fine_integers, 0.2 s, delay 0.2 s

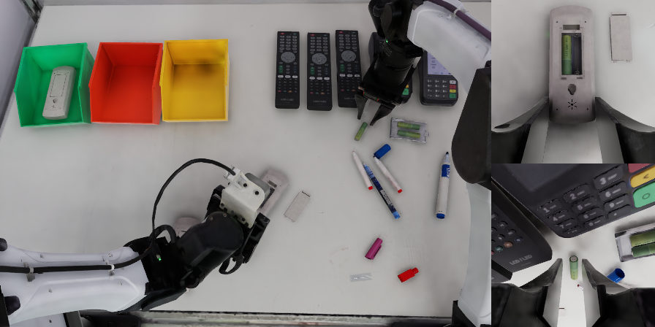R 423 -209 26, 2 -2 -100, -50 -86 1, 22. L 202 34 19, 68 -47 -57, -57 -82 -1, 49. Camera 1 3 703, 42 4 -91, 2 -100 -4
42303,-20897,2558,30165,-8168,337,2158,20226,3356,1919,24413,-7774,12907,4859

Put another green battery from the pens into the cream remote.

41670,-20344,4002,30552,-8115,-136,2226,20225,3358,1917,24405,-7758,12902,3029
